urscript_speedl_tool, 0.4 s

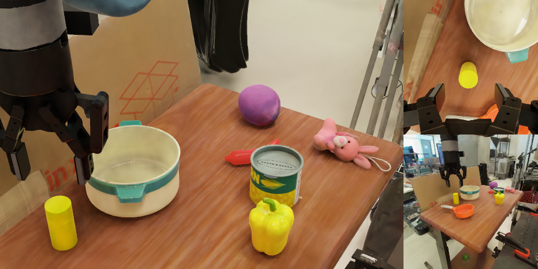R -159 384 500, 2 100 -1, 99 -2 -14, 58. Camera 494, 0 56 83, 100 0 0

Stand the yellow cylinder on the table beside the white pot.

speedl(in_tool([0.000, 0.001, -0.010, 0.00, 0.00, 0.00]), a=5)
rq_move(80)
